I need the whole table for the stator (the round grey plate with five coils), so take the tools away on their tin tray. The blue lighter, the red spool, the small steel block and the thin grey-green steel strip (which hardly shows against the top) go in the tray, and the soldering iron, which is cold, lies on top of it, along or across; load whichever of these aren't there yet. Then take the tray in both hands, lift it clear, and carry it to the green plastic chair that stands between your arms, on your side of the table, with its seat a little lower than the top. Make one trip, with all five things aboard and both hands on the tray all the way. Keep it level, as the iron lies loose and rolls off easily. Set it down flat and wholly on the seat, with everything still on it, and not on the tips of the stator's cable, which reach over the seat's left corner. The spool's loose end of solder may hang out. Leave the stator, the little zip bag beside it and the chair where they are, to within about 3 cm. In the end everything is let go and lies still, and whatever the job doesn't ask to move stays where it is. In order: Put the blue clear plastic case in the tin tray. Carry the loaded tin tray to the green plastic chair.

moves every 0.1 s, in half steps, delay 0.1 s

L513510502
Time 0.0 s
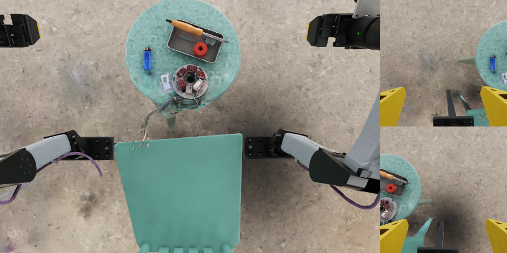C587 R586634317498588547600500503093 L402637318501589546600500499093

L525520503497500500500
L546534508496500499494
L556538511499496502494
L549530510502494501500
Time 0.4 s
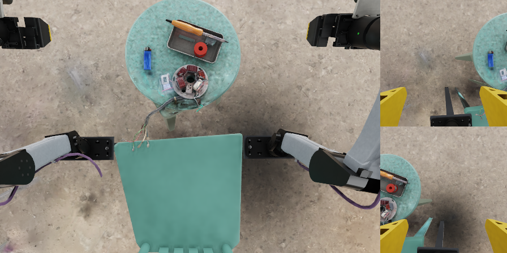C587 R586634317498588547600500503093 L410644319504591541600498494088

L546528511503490502495
L547526514506488502495
L556532515505488503500
L558536514503488502494
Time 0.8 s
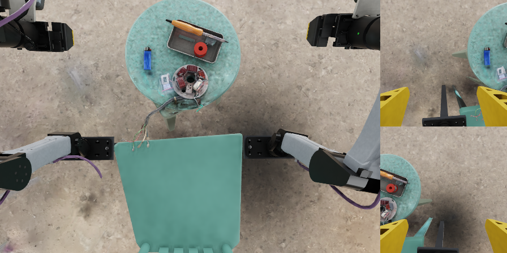C587 R586634317498588547600500503093 L420652319504593537600499493084

L556536518504488501494
L554542521502488501500
L557548523500488503494
L560552526499488502494
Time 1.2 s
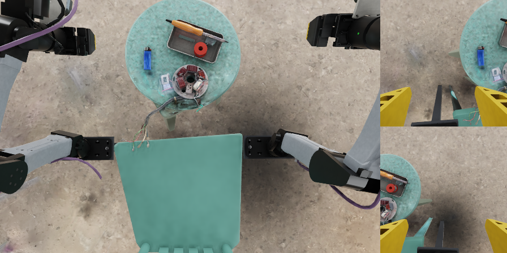C587 R586634317498588547600500503093 L431659320503594535600500493076

L559550524499488502500
L559550524499488502495
L560550523499488502495
L561552521499488502500
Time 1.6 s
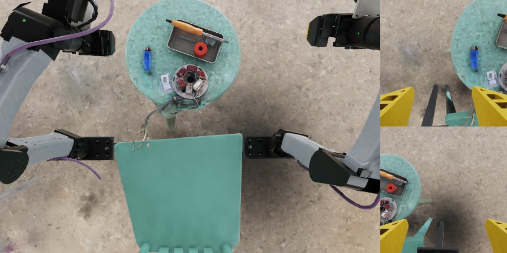C587 R586634317498588547600500503093 L442668322502595532600500494069

L559554520499488502494
L562554520499490502494
L561554518499490502500
L561558518499490502495
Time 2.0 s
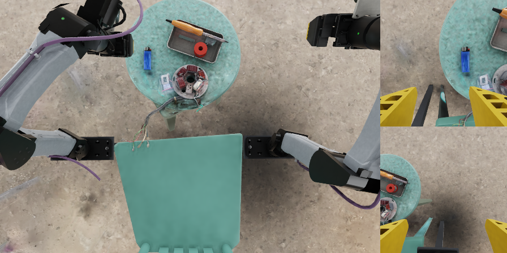C587 R586634317498588547600500503093 L455678324501596528600500495062

L558560519499490502495
L555558519499492502500
L534538517502492501500
L527534517503492502500
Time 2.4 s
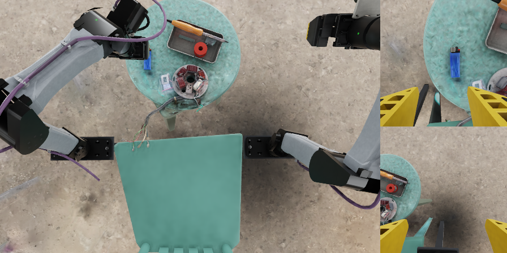C587 R586634317498588547600500503093 L462687324500597524600501495059

L523530516504494501500
L522538513503494502500
L517540510
L513536506
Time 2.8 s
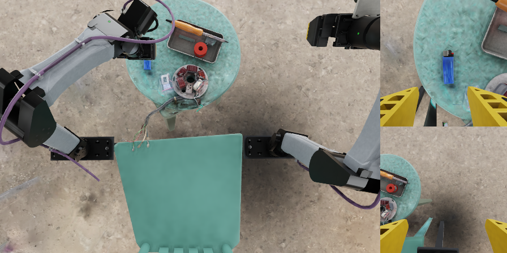C587 R586634317498588547600500503093 L466692326501597526600499497059

L507530505
L502526504
L498526503501496506500
L496528502498498506500
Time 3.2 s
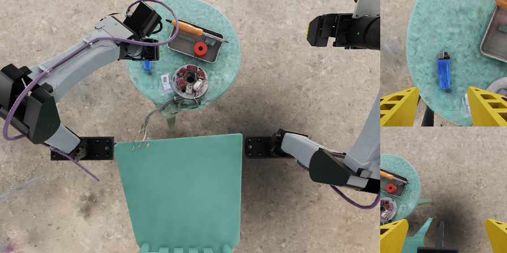C587 R586634317498588547600500503093 L467695327502597526600499497059

L496528502498498506500
L496530499498498506500
L494524498
L494518498
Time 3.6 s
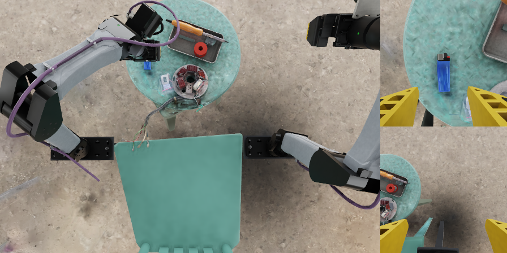C587 R586634317498588547600500503093 L468697327501597525600499497059

L496512499
L496512499
L494510498
L496506499
